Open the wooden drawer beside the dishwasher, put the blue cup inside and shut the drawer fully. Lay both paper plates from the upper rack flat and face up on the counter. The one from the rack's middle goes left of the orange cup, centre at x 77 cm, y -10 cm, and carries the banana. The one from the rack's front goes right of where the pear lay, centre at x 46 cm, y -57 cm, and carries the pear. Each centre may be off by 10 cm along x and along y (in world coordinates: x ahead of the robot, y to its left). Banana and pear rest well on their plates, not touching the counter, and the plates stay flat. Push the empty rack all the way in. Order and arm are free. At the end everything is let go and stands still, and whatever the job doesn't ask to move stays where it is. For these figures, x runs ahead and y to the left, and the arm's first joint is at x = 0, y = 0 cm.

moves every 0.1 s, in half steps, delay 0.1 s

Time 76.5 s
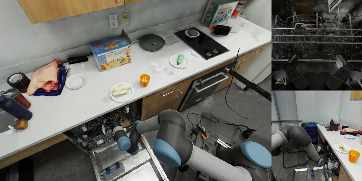C553 R456739364458542581411500454085

R553438405479500490500
R544432420477500490500
R530442445481500491500
R523456460488500495500
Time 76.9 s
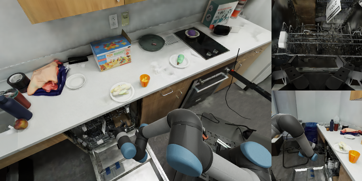C553 R465730348462554575411501454085

R511478481494500498500
R505488492
R498496498
R500496500
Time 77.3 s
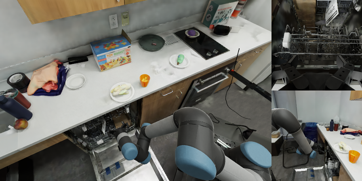C553 R467726344463557573411500454085

R500496500
hold
hold
hold
